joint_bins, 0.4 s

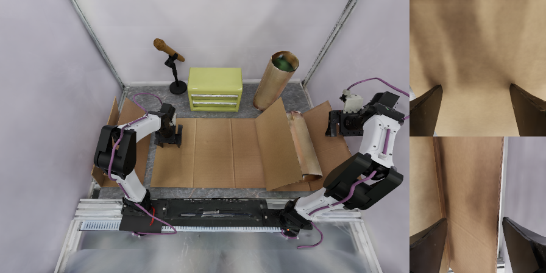R joints -34 97 89 -55 -15 -34, 336 -496 175, 52 -2 -86, 6 -100 6, 68. L joints -12 102 63 -40 -2 -13, 310 241 17, 19 0 -98, 4 -100 1, 80. Camera -98 6 853, 49 7 -87, 8 -100 -3

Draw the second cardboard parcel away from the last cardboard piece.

162 103 113 130 152 156 118 128 128 128 128 128 128 241
